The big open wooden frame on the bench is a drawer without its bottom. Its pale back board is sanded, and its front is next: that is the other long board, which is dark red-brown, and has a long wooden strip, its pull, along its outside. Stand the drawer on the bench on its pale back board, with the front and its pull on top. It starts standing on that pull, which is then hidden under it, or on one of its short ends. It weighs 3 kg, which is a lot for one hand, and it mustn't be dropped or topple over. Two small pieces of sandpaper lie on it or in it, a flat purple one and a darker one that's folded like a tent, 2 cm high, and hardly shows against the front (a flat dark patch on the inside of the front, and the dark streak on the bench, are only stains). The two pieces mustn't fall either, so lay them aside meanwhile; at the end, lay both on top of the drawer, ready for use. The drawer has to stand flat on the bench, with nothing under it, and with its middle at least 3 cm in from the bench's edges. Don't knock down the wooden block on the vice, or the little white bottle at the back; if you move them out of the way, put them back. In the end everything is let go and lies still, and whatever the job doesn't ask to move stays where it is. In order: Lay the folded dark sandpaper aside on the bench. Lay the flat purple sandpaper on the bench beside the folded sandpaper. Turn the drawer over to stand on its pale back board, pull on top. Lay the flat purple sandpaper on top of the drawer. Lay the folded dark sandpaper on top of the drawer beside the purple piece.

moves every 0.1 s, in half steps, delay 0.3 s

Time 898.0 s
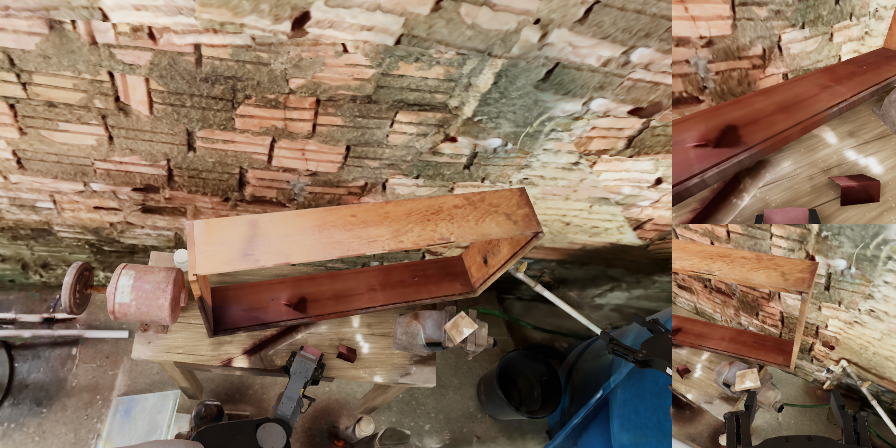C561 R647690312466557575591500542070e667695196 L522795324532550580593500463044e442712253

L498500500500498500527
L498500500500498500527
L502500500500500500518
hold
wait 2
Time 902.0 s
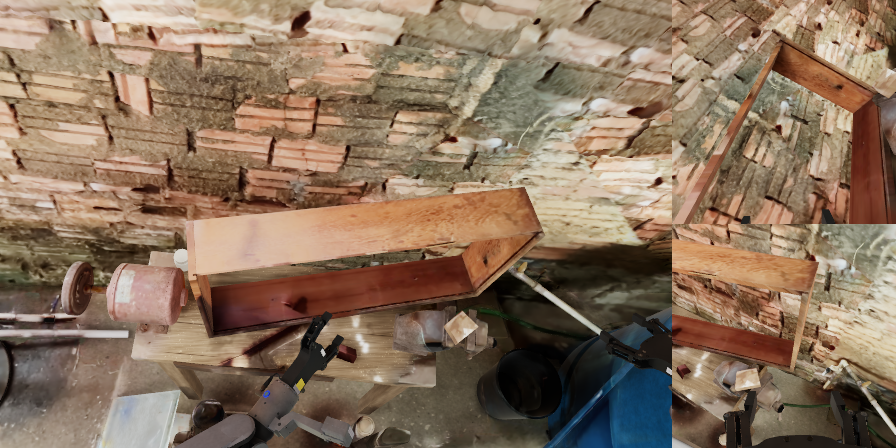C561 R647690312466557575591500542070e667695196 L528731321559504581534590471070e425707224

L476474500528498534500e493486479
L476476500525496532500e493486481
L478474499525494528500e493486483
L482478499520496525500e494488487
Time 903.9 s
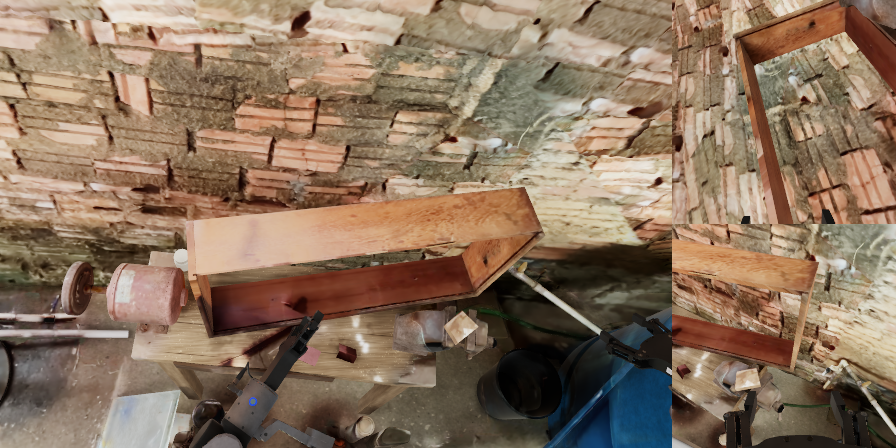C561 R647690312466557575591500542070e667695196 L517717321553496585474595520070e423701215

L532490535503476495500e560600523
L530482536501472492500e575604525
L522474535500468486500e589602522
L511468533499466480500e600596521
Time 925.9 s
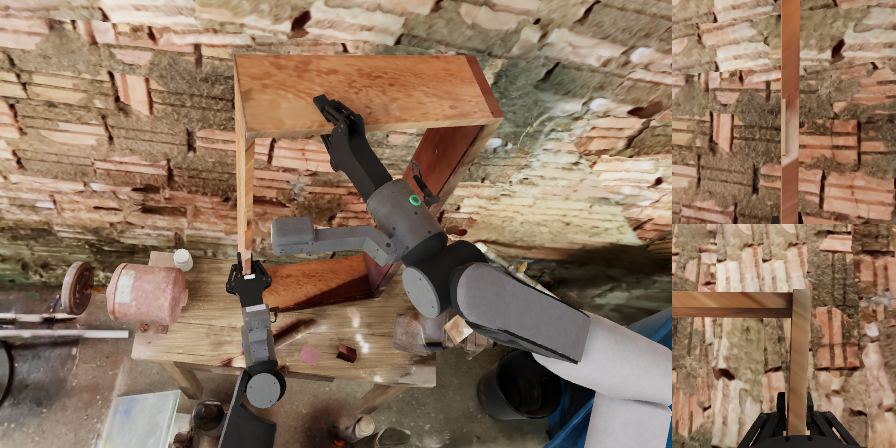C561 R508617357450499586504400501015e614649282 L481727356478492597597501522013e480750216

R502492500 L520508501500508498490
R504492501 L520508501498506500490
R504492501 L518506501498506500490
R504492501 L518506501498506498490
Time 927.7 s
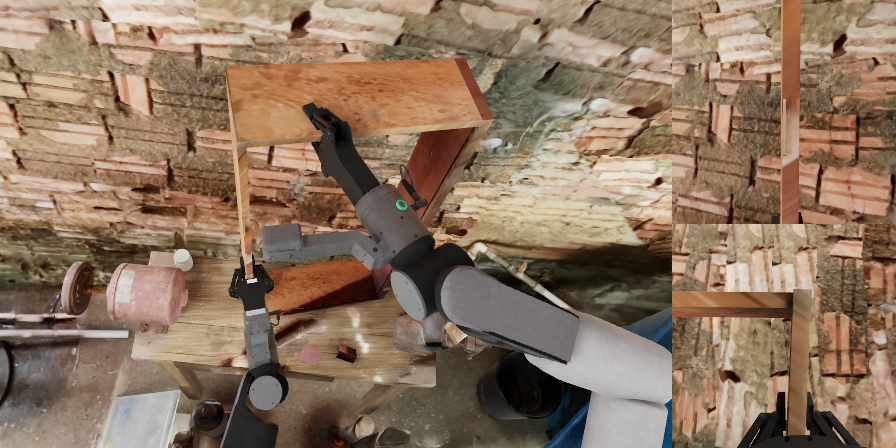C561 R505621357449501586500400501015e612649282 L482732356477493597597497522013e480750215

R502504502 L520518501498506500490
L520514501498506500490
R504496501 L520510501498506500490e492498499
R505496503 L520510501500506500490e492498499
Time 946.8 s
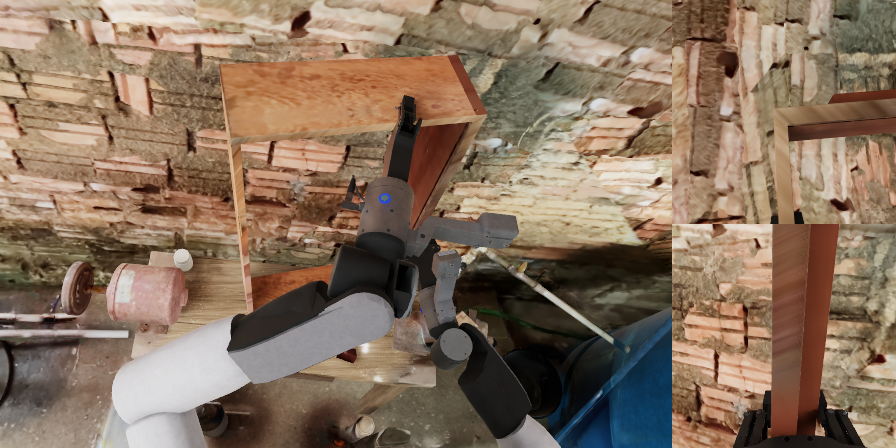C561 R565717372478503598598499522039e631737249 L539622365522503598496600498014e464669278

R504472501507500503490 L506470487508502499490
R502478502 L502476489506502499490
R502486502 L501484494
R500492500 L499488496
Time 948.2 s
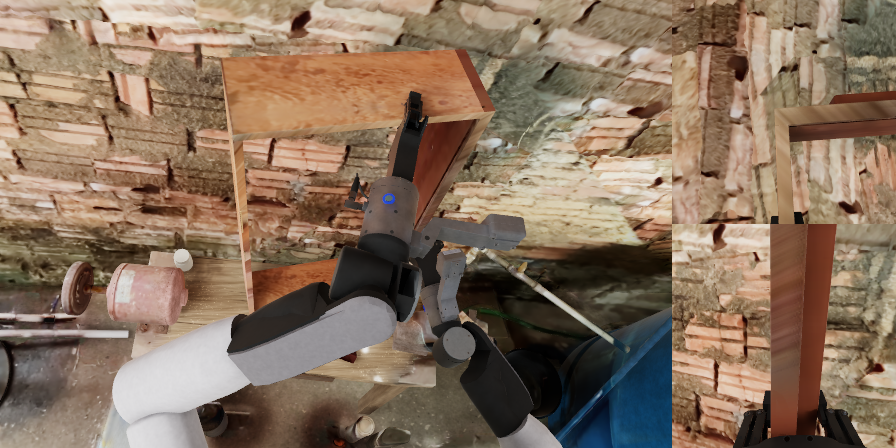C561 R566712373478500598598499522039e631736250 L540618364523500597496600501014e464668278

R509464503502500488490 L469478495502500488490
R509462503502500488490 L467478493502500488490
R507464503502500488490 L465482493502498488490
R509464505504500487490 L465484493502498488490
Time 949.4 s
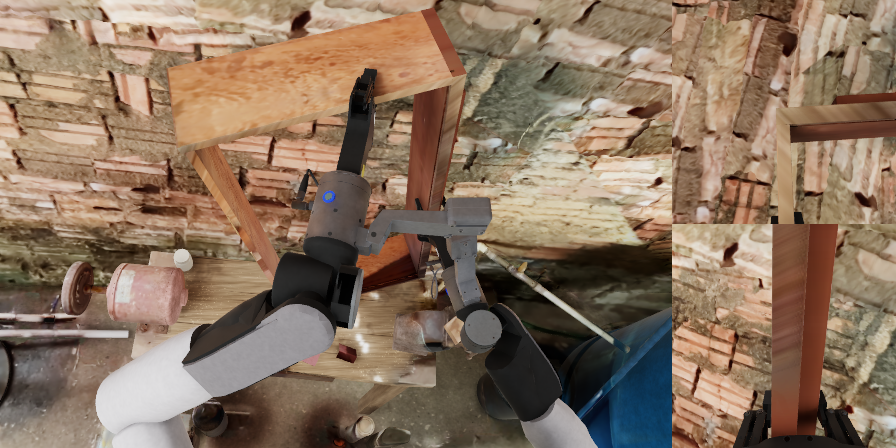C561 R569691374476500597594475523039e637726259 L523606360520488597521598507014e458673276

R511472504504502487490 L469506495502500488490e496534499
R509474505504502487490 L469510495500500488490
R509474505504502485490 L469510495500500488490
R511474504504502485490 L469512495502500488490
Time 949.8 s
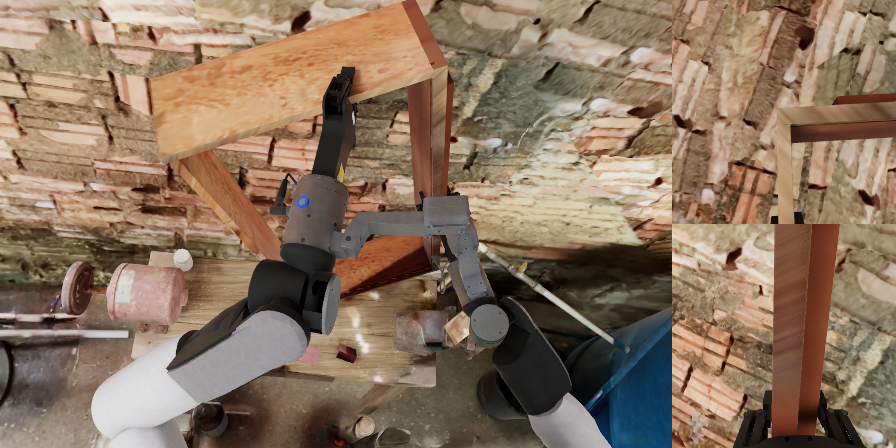C561 R570685374476500597591466523039e639722261 L516604358519485597529595509014e456677275

R511474504504502487490 L471514494502500488490
R511476504504502487490 L471518494500500488490
R509478505504502487490 L471520494500500488490
R511478506504502487490 L471522494500500488490
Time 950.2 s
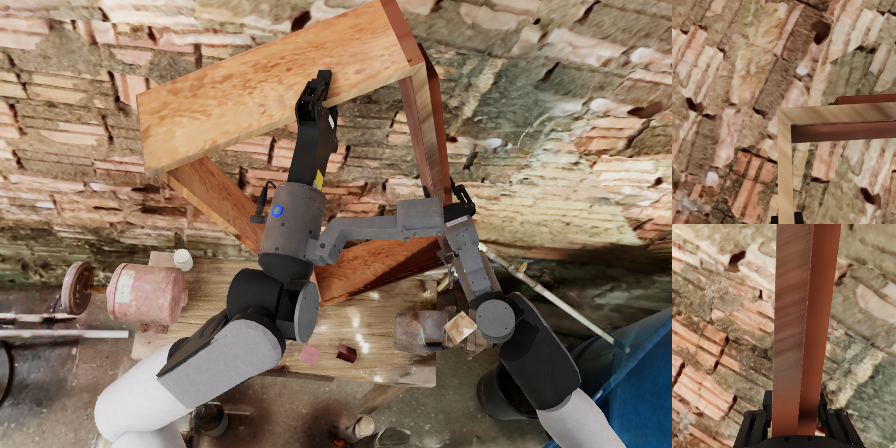C561 R570680374475500597587457523039e641718264 L510605356517481597538592512015e455684274

R511480506504504487490 L473524494500500488490e505546495
R511480506504504487490 L475528496500500488490e509550494
R513480506504504487490 L477530496502500488490
R515482506504504487490 L479530495500502490490
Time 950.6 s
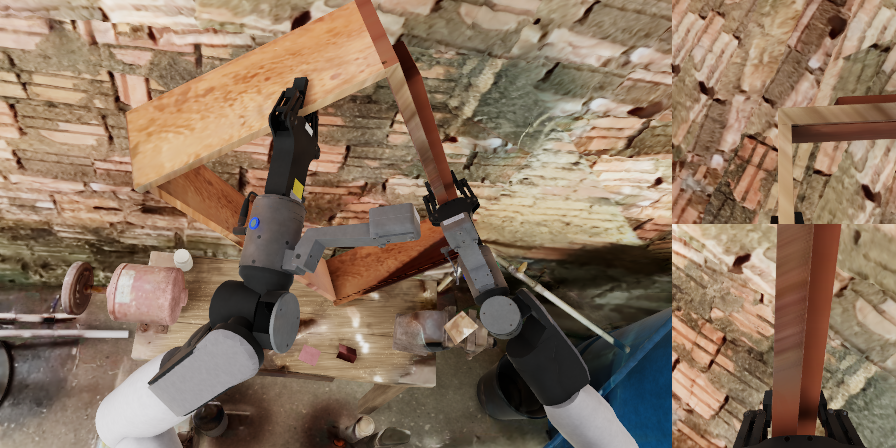C561 R570677374473500596583449523039e643713265 L503607355514477596546588514015e454690272

R515486506505504491490 L489524498499502494490
R515488508505504493490 L494522499499502494490
R513488508505504493490 L494524499
R513488508503506495490 L494522499499502494490
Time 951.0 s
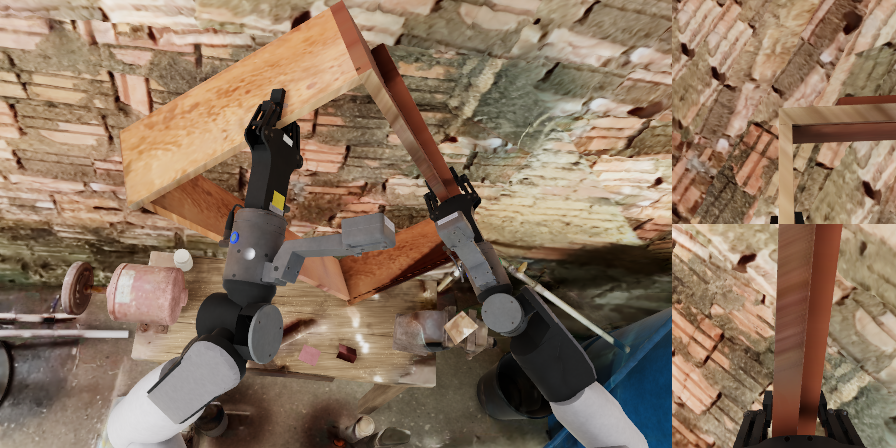C561 R569674374473501596578442523039e644710267 L498610353511474596553583517015e455698271

R515488506503506495490 L496520499e512526496
R517488507504506497490 L502516500
R517488507504504497490 L504516501
R519488507504506497490 L502518502498502498490
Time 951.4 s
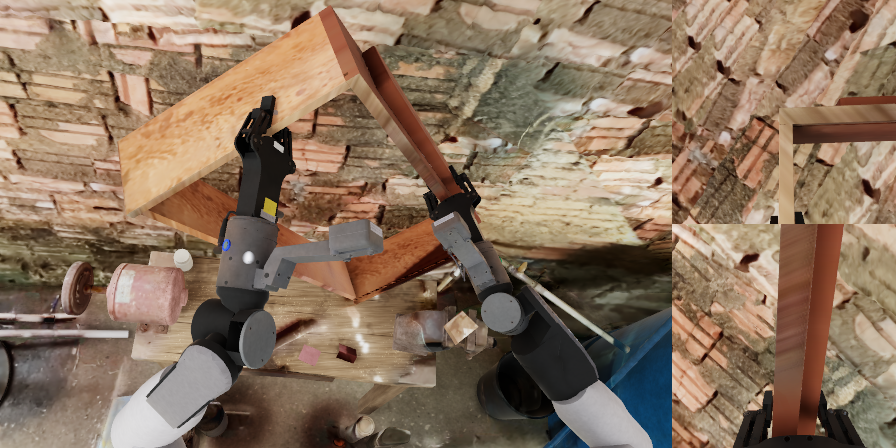C561 R569674374473501596576439523039e645708267 L495612352510472596556581518015e455702270

R519488507504506497490 L502518502
R517486507506506497490 L502518500498502498490
R515486508506504497490 L500516500
R515490506 L503516504
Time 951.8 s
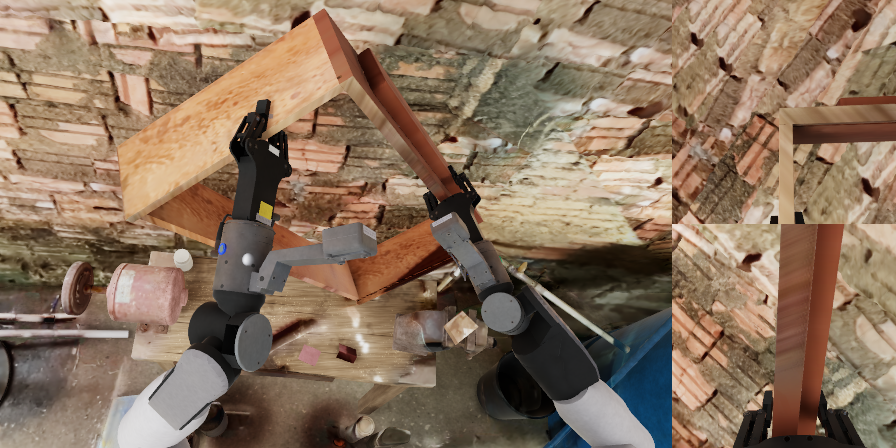C561 R568674374472502596575437523039e645707267 L494614352509472595558580518015e456705270

R511492502 L501512504e508510501
R507494503 L501510504e508510501
R504494501 L499510504
R504496501 L499512504
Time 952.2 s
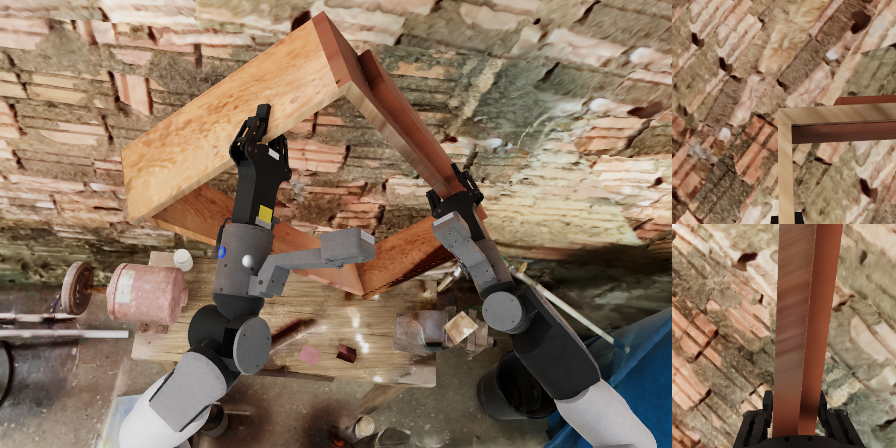C561 R570673375473501596574436521039e645707267 L494615351510471595558579518015e457706269

L499512504
L499510504
L498506502
L500506502
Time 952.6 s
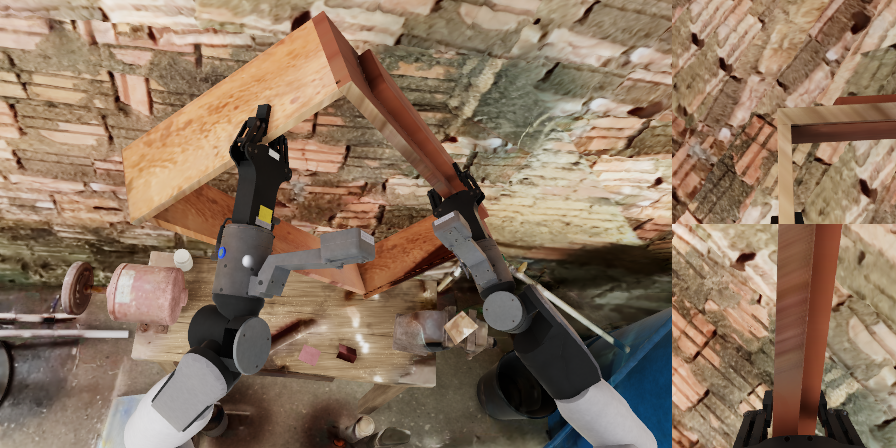C561 R570672375474500596574436520039e645707267 L494615351510471595559579518014e458707269

L500504502
hold
hold
hold
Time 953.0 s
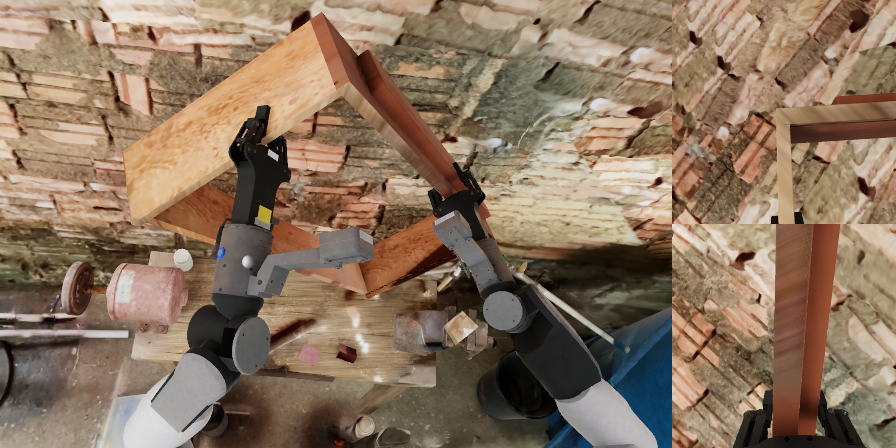C561 R570672375474500597574436520039e645707267 L494616352510472596558579517014e458708269

R500496500500500498490 L496508499501500496490
R498496500501500494490 L491514497501500494490
R498496498503500491490 L485522496503500491490
R496498499502500489490 L483526493502500489490
R494500499502498488490 L478534491502500488490
R494500499502498486490 L478538491504500485490
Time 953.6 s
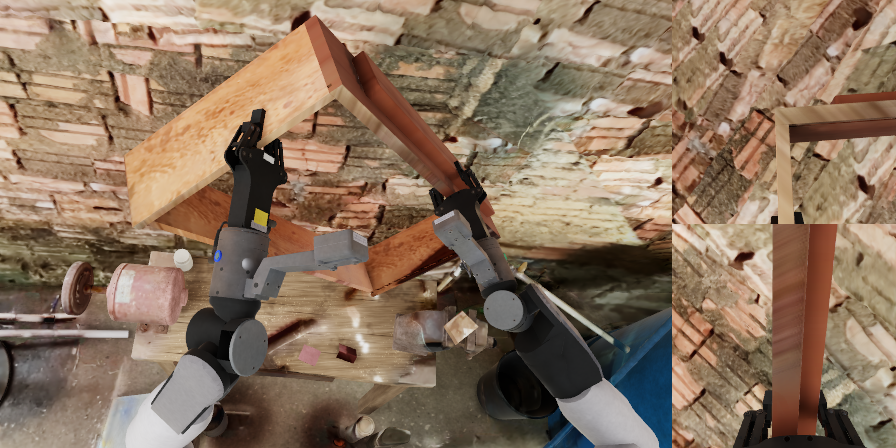C561 R571671375474500597573434519039e646706267 L492617351509471595560578518014e458710268

R494502499502500486490 L480542491504500485490e532560473
R494504499502500486490 L480544491504502487490
R493506497502500486490 L482546489504502487490
R493506497502500488490 L484546488504500487490
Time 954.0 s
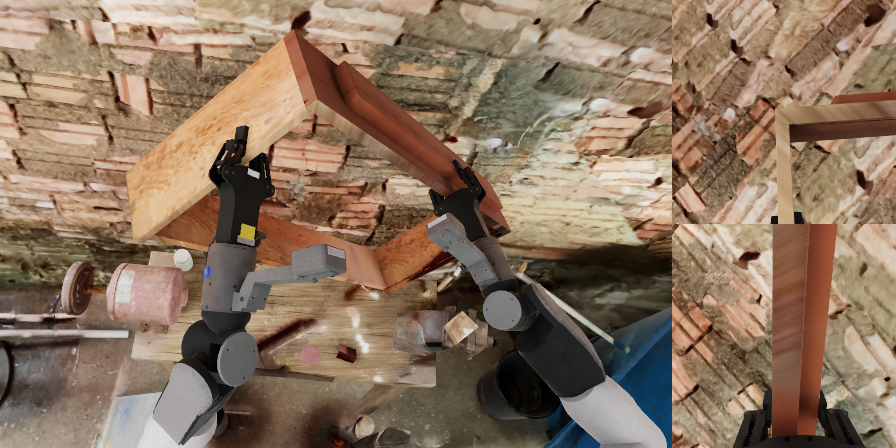C561 R570670375474500596566427518039e647703268 L487624350505469595567571520014e461719263

R493508497502498488490 L486548490504500487490
R493508497504498485490 L486550490504502487490
R493510497504500485490 L484550490502502486490
R493510497502500488490 L486550490502500488490
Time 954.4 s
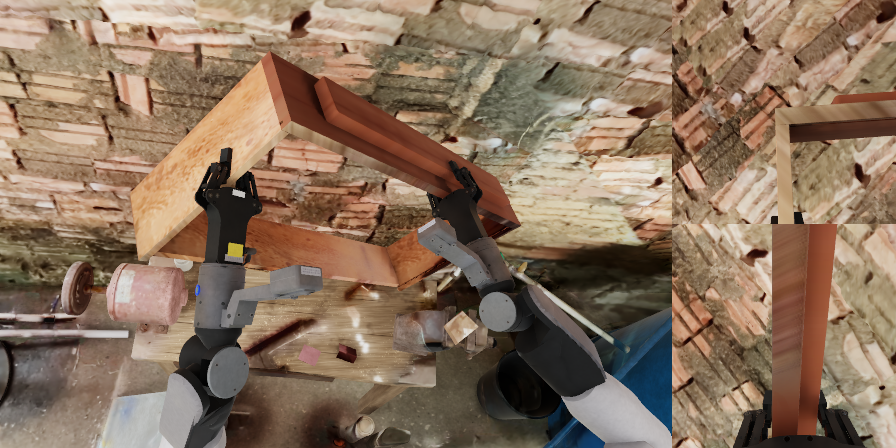C561 R569671375473500596560421517039e648701268 L482633348501465594573565523014e467730256

R495512497502500488490 L490550489504500487490
R495512497502500488490 L490552489504502487490
R493512495502500488490 L490552489502502488490
R493514495502500489490 L490552489502502488490
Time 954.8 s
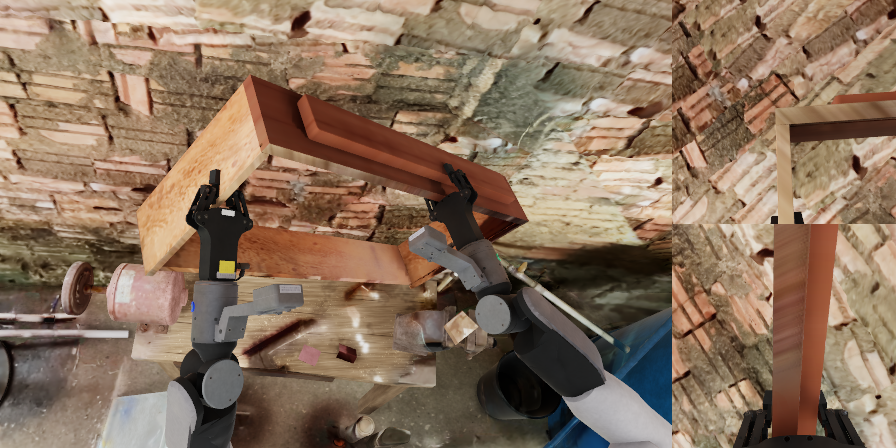C561 R567673374472500596552416515039e649699268 L478643346498463593578557525014e472739247

R493512497504500489490 L493552491504502487490
R493514497504500489490 L494554491504502487490
R495514497502500489490 L494554491502502488490
R495516497502500488490 L497554492502502488490e504514447
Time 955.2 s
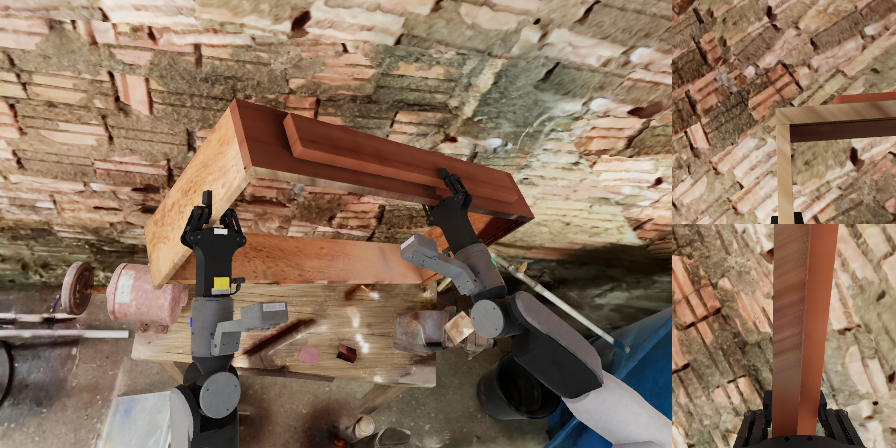C561 R566675373472500596545412514039e649698268 L475653344494461592582550526014e478745237

R495514497502500489490 L497554492502502488490e496512446
R497514496502500489490 L499554492503502491490
R497516496502502489490 L501558494502502489490
R497516496504502489490 L499558494502502488490
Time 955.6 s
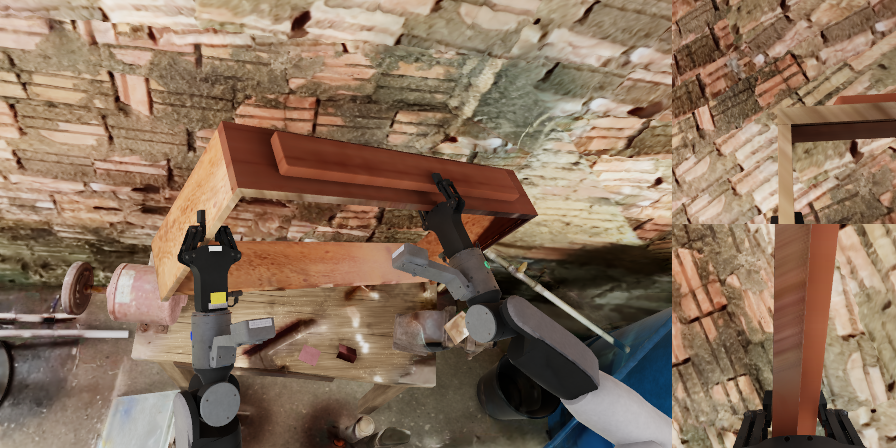C561 R564678372471500596538408512039e650697267 L472663342490460591586543528015e482749226

R495516495504500489490 L499556494502502488490e493502455
R495516495504500489490 L499556492502502488490e485500454
R497514496503502491490 L503558493501502492490
R497514496503502491490 L505560495500504490490
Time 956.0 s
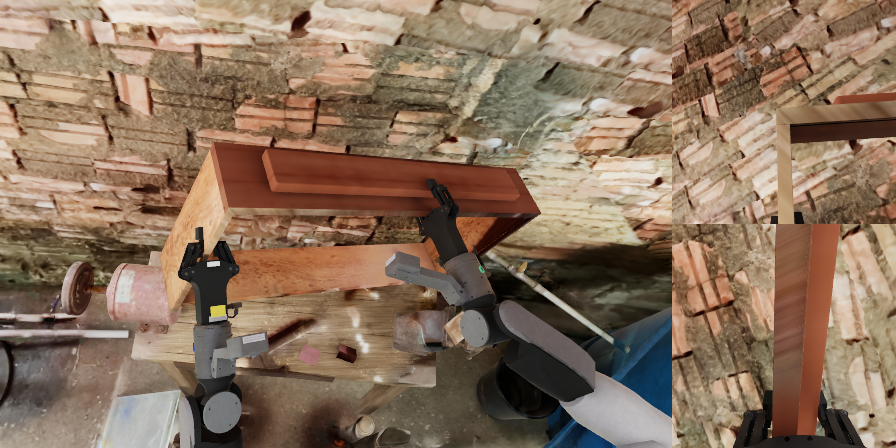C561 R563682372470501595531406511039e650697267 L470674340487458590588536530015e484751217

R497514496504502489490 L505560495500504488490
R497514496504502489490 L503560493502502488490e490498465
R497514494505500491490 L503560493502502488490e483496468
R497514496505500491490 L507560495500504490490
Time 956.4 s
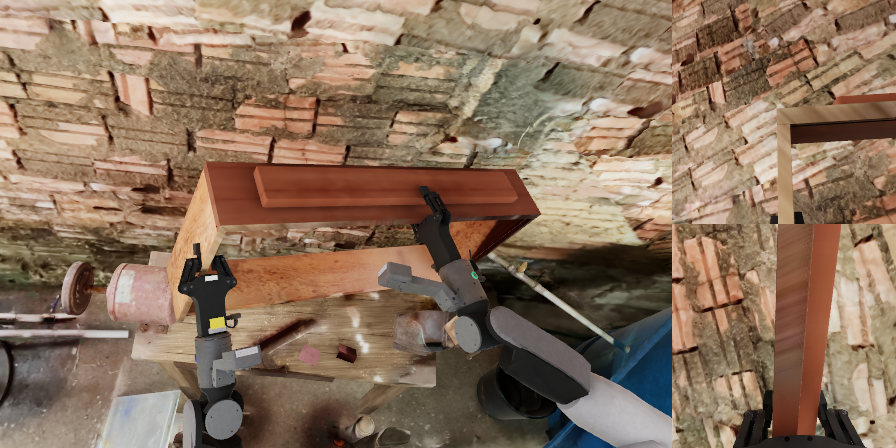C561 R561686370470502595525404510039e650697267 L468684339484457589590531531015e483751209

R497516496505502491490 L508562497500504488490
R497516496505502491490 L505562495500504488490
R495516495505502491490 L507562495500504488490e493496479
R495516495505502493490 L507562495502502488490e487496482
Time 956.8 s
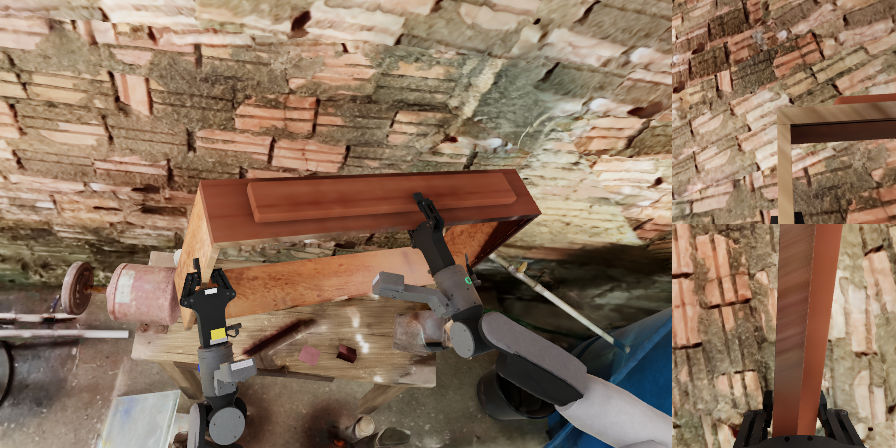C561 R560690369468502595518402508039e650696267 L467694337481456588591525533015e482750203

R495516495505502493490 L507562495502502488490
R495518495505502491490 L507564495500504488490
R495518493505502491490 L509564494500502488490
R495518493505500493490 L509562494500502488490
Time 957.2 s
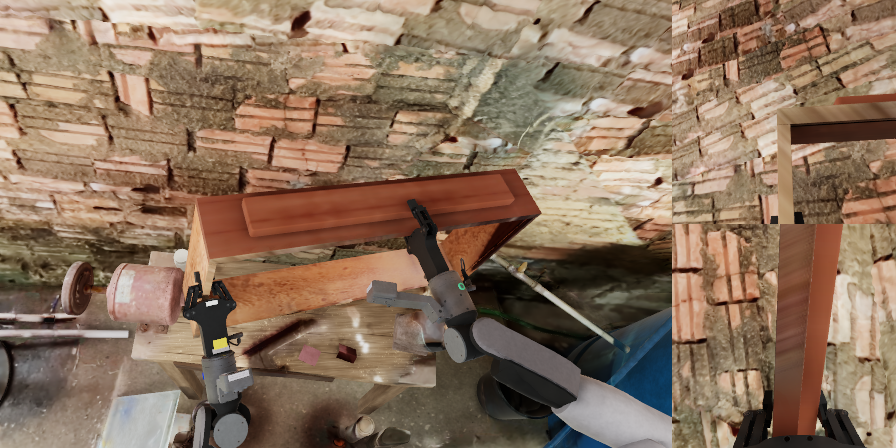C561 R558695368468502595512401506039e650697267 L466705335478455586592518534015e481749200

R495518493505500493490 L509562494500502486490e491498493
R495516493505502493490 L510560496500502488490e485498496
R497508496505502495490 L512544500499504492490
R497502496506502497490 L510536500499504492490
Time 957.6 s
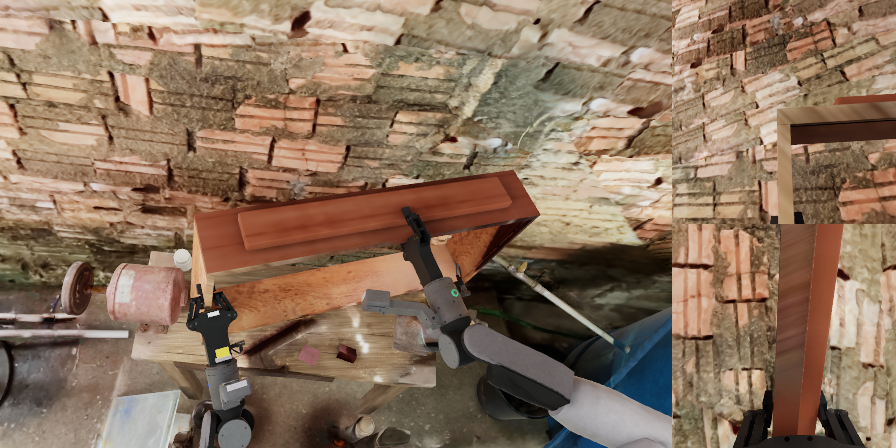C561 R557701367468502595506400504039e650698267 L465717334474455585593511535015e482749198

R497498496506500497490 L510532498501504492490
R497500496506500497490 L512534498501504492490
R498500498 L512530498499502492490e490498500
R500494498 L512520500499502494490e486498500
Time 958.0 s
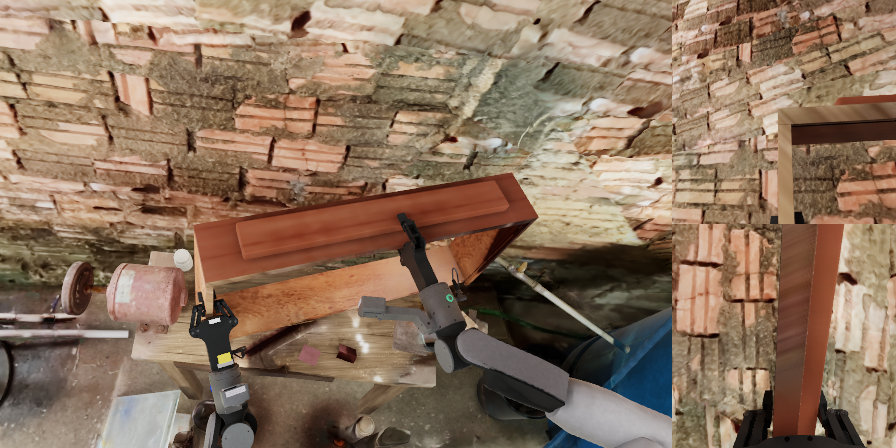C561 R556704366468503595503400504039e649698267 L465723333473455585593509535015e481749198

R498492498504502499490 L511518502499504494490
R498492498 L510520500499504494490
R498492498506502497490 L510520500499504494490
R498492498 L510520500499504494490
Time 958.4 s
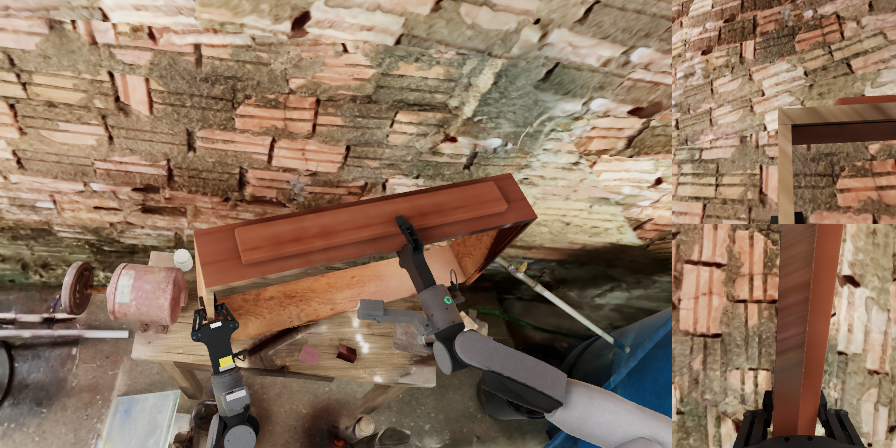C561 R556706366467503594501400503039e649698267 L466726332471455585593507535015e480749198

R500492498 L512520500499502494490
R500492498 L512518500
R500490498 L512514500499504494490e492498501
R500490498 L511512502499504496490e490498500
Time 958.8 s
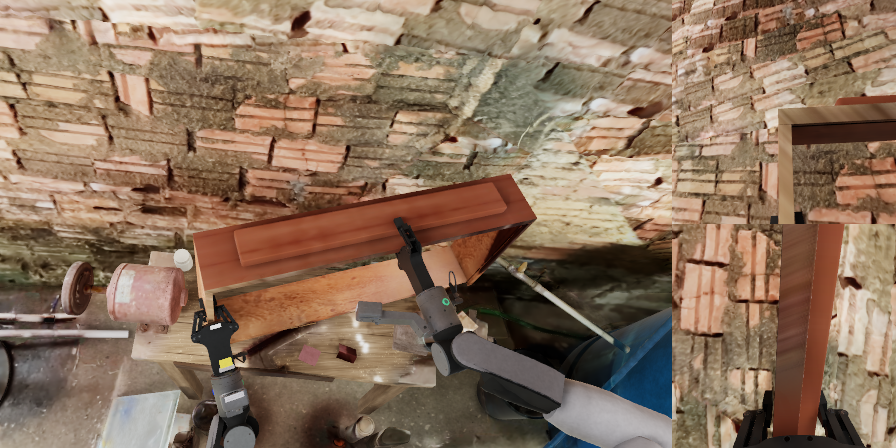C561 R555707365467503594500400503040e649699267 L465728332471455585594505535015e479749198

R500488500 L511508502
R500486500 L511508502
R500486500 L512508500
R500488500 L512508500
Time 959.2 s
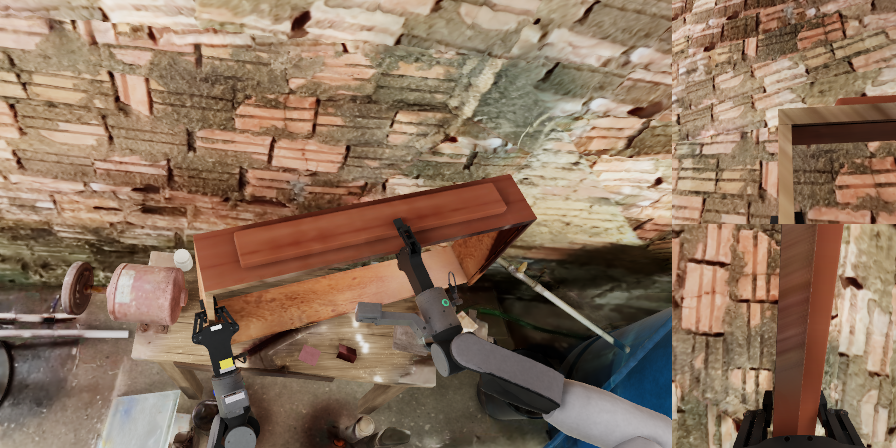C561 R555707365467503595500400503039e649699267 L465730332471455584594505535015e479749199

R498490498 L508508501
R498492498 L506506501
R496492499 L506504501
R496494499 L504504501
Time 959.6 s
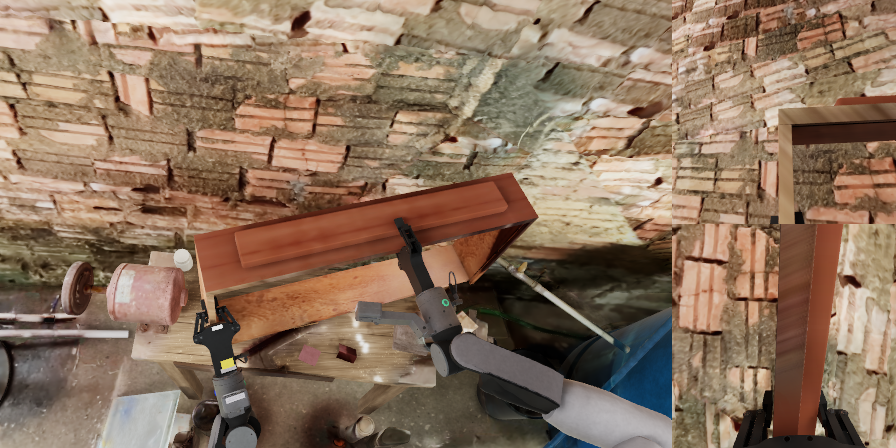C561 R556707365468502595500400502039e649699268 L466730332471455585594504534015e479749199

R496496499 L502504500
R498496498 L502504500
R498496498
hold
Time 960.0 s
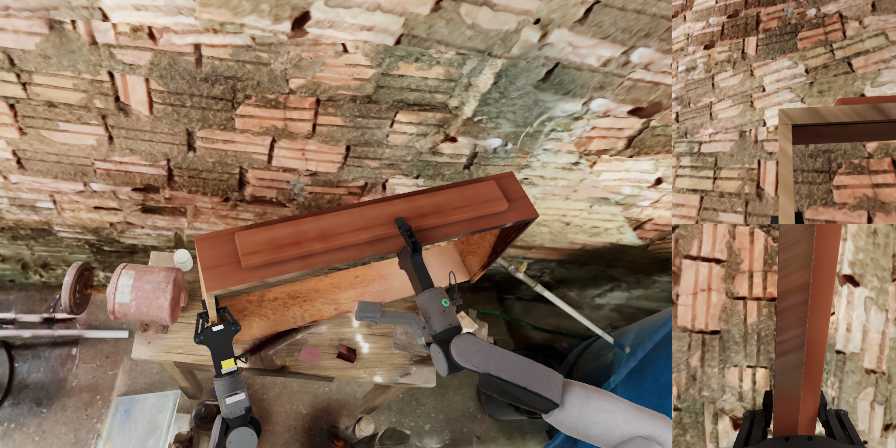C561 R556706365469502595500400501039e649699268 L466730332471455585594503534015e479749199

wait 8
R497504494504498499490 L502512500502500498490
R496508490506498497490 L500520498504500497490
R497514492 L500520498504500499490
R497522494500500498490 L498514500
R499522496 L498512500
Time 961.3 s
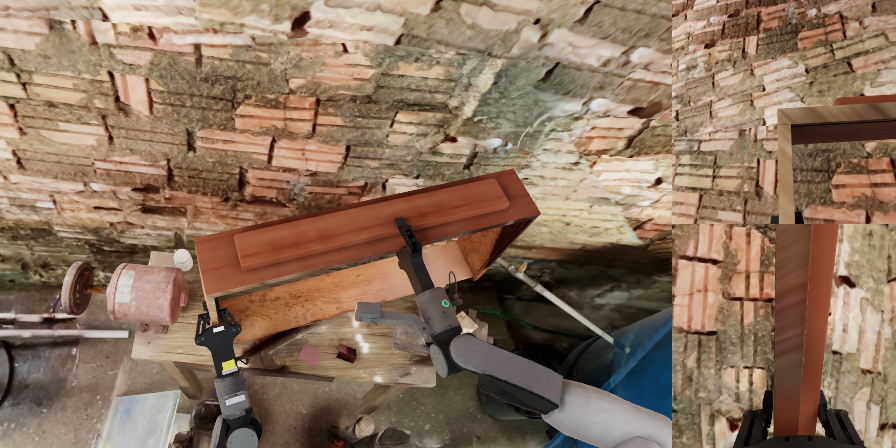C561 R555705365468499595499400499039e649699267 L467732332471455585594502533014e479749199

R500520498 L498510500
R500518500 L500508500502498500490
R500512500
R498514500 L498502502e487498506
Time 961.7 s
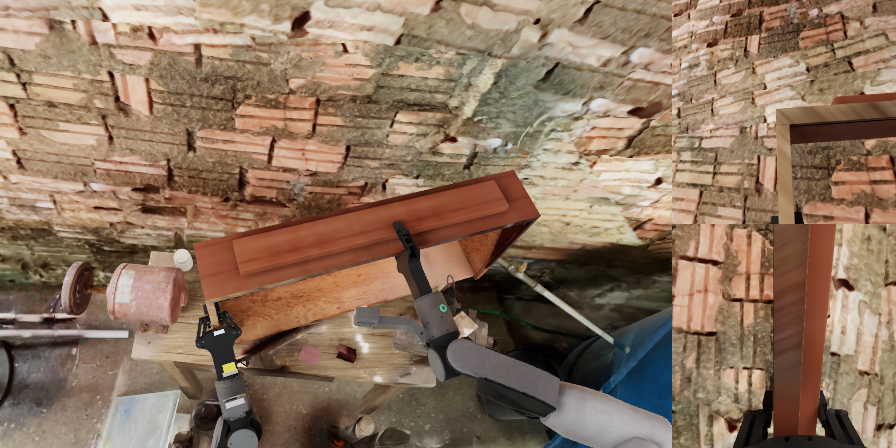C561 R555708364468498595499400497039e649700267 L466736332471454584594501533014e480749200

R498516498 L498504500e485498506
R498520498 L498506502
R498520498 L498506500
R498518498 L498506500
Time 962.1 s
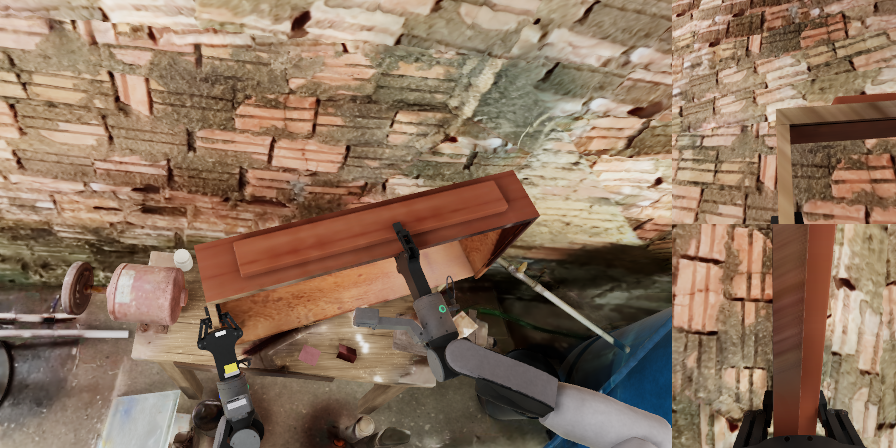C561 R555709364468497595499400497039e649701267 L467737331470454583594501534014e479749201

R498518498 L496504501
R498518498 L496504501
R498518498 L496504501
R498518498 L496504501
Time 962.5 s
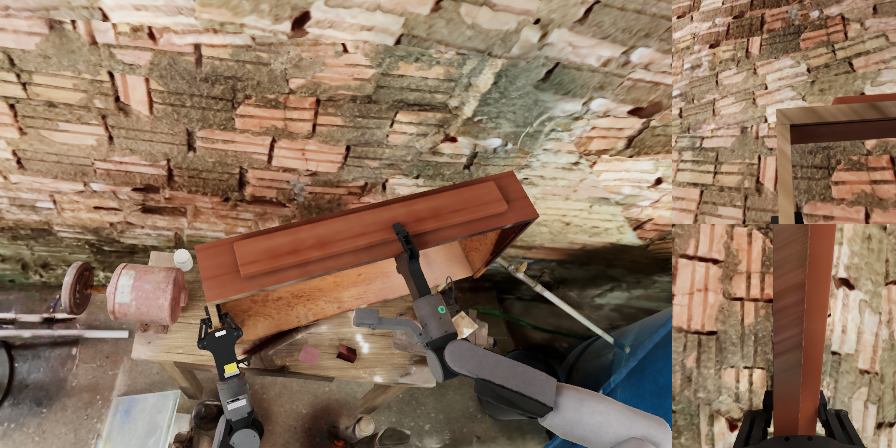C561 R555709364468497595499400496039e648701267 L467737332470453583594501534014e479749201

R498516498 L496504501
R498514498 L498504500
R498512498 L498504500
R497510496 L498504500
R497510496 L498504500
R498510498 L498504500
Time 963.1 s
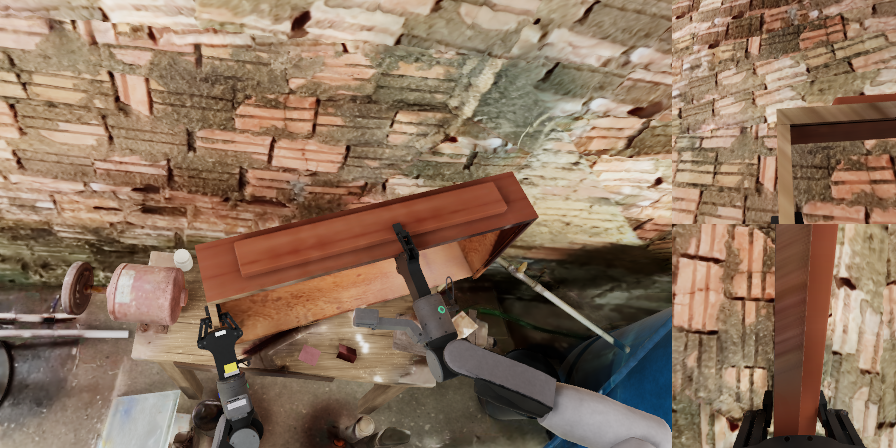C561 R555709364468497595499400496039e648701267 L467737332471453583594501534014e478749201

R498510498 L498504500
R497510496
R497510496
R498508498
R498508498
R497508496
R497508496
R498508498498500500531 L498504500500500500540
R498508498498500500531 L498504500500500500540
R498508498498500500526 L500498498500500500540
R502522500494500499507 L500494498500500500529
R504524501494500499500 L500496500500500500515
R509524503494502499500 L500498500500500500506
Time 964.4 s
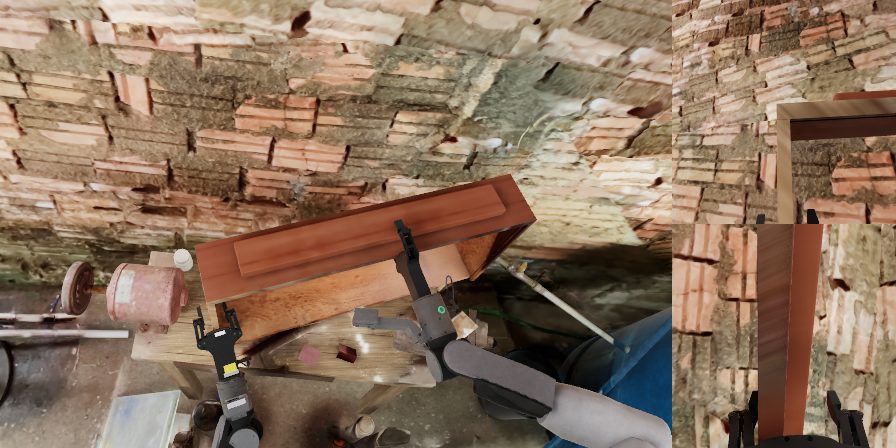C561 R555707364468494595499400494066e648702267 L466739332470454584594501534048e478749202

R511524502494504499500
R509520503
R502514502
R502508500
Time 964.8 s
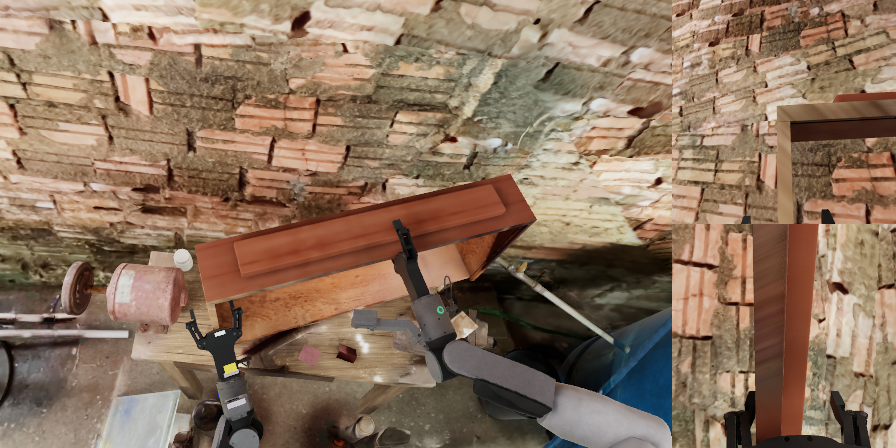C561 R554708364467495594500400495070e648702267 L466738332470454584594501534069e478749201

R500504500
R514502473 L509500470
R528500447 L519500442
R533502438 L522504434
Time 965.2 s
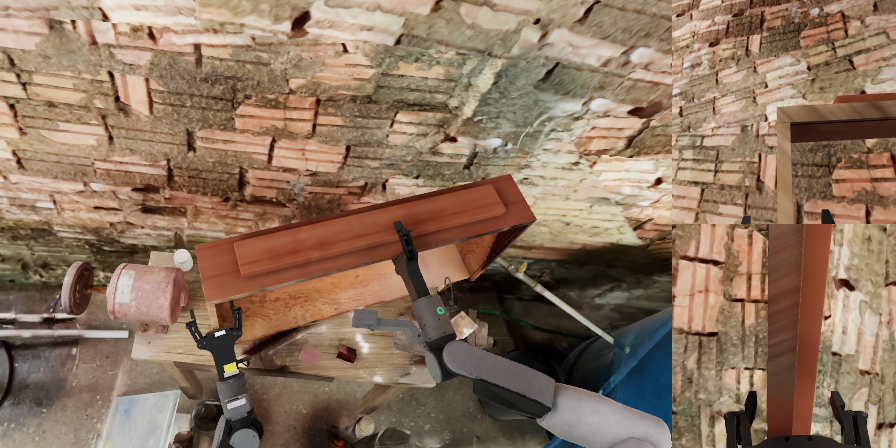C561 R555710364468497595499400496070e649702266 L466738332470454583594501534069e479749200

R523500456 L517504453
R521500464 L514504459
R519498465 L514500461
R517500467 L513502466
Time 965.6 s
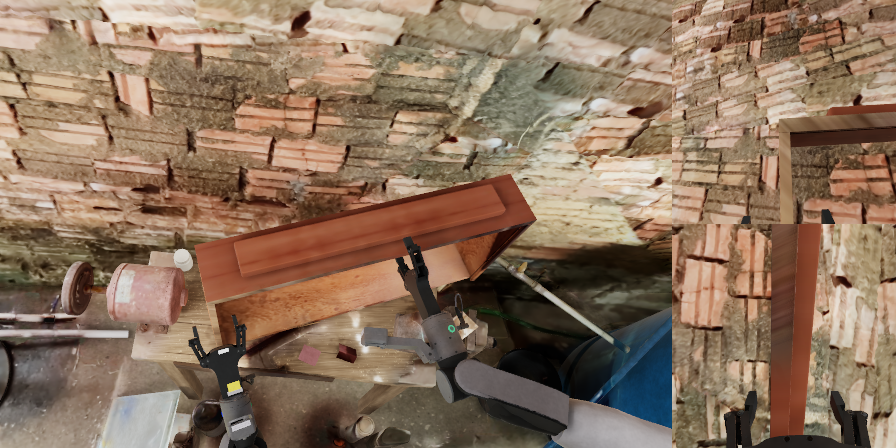C561 R559710355468497595499400497070e654701261 L469738322470454584594501534069e479747192

R514500473 L510500472
R513498480 L508500476
R510498484 L507500481
R508498487 L506502485e493496491
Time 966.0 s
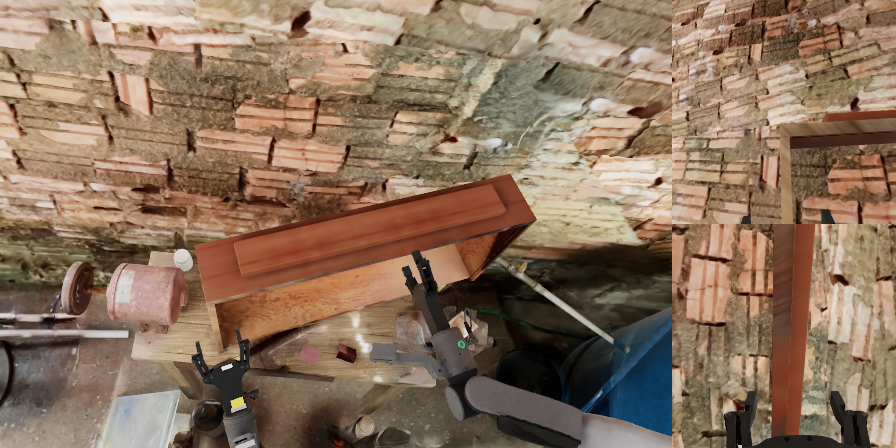C561 R563710348468497595499400497070e658700256 L472738315470454584594501534069e480746186

R506498489 L506500487e491496493
R506498489 L509498491
R504498489 L507500491
R505500491 L504500489
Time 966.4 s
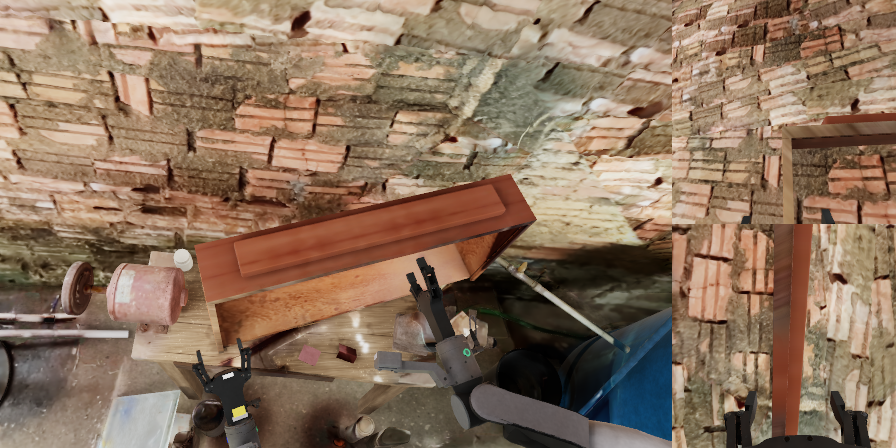C561 R565710345468497595499400497070e660699254 L473738311470454583594501534069e480744183

R505498491 L504500489
R503498495 L503500493
hold
hold
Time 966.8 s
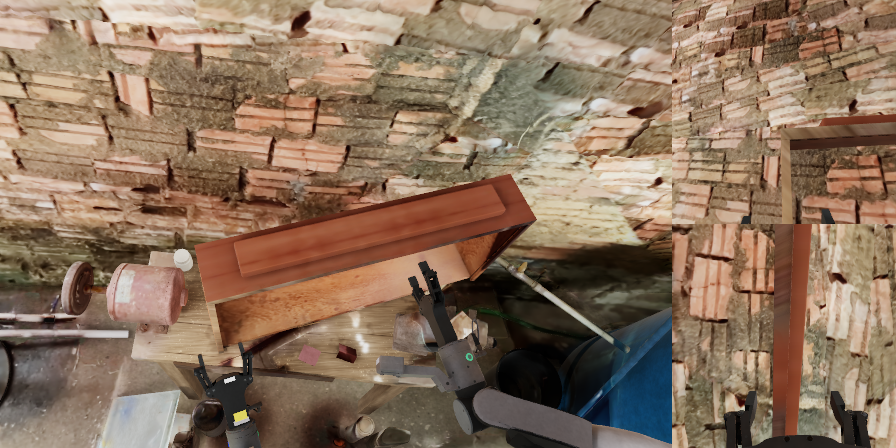C561 R566710343468497595499400497070e661698252 L473738309470454584594501534069e480744182

hold
R525502506509502493500e508492489
R586516517525510476500e526476461
R655540518537516454500e543458428
R689562494539512439500e548444403
R690582460530504433500e542438396
